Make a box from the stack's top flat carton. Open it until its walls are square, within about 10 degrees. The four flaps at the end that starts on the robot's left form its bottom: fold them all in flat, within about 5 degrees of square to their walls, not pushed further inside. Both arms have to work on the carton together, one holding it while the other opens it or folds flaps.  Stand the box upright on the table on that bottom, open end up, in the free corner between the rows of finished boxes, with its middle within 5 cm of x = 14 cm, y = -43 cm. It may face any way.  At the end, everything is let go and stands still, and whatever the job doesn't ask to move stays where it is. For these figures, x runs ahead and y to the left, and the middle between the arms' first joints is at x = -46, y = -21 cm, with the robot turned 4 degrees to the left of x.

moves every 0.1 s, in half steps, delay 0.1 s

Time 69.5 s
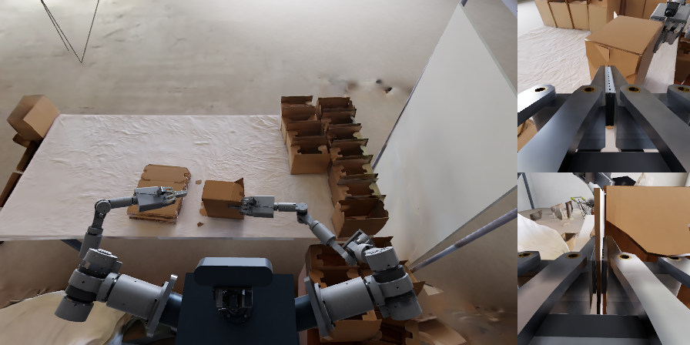C556 R466791405401510510510500600002e591769339 L419776413582542539543501410000e343767313

R500474500493500477499
R502470499495498473499
R502468499497498472499
R503472501497498472499
R503474501500498473499
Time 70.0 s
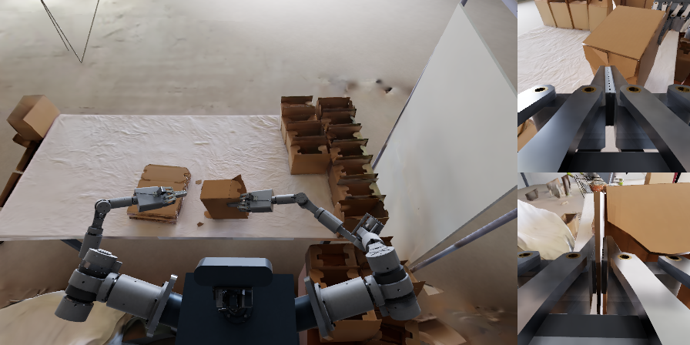C556 R466785404405531508510506599002e601759352 L419776413582542539543501410000e343767313

R501478502500498473499
R501478502500496473499
R502480504501498470499
R501482502501498470499
R499484503500496473499
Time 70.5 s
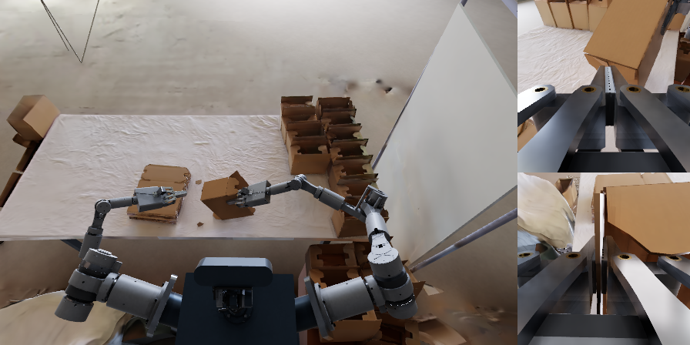C556 R466780404418557505510506599002e601736370 L419776413582542539543501410000e343767313

R499488503500498473499
R505490502500498473499
R512490501500498473499
R514494502500498473499
R513496500498498474499
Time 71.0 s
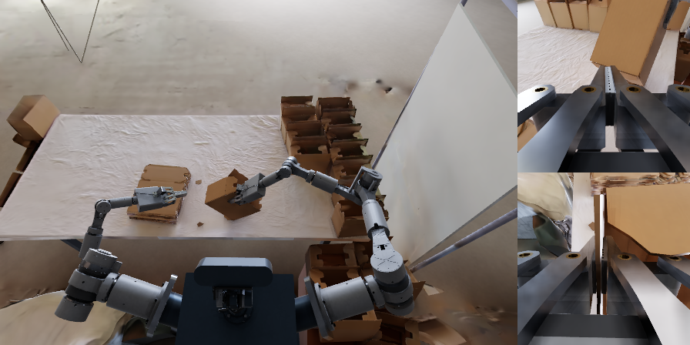C556 R469779404434575503510505599002e593721379 L419776413582542539543501410000e343767313

R513498500498498474499
R515500499499498471499
R513502500499498471499
R511502499498498474499
R511508499499500476499
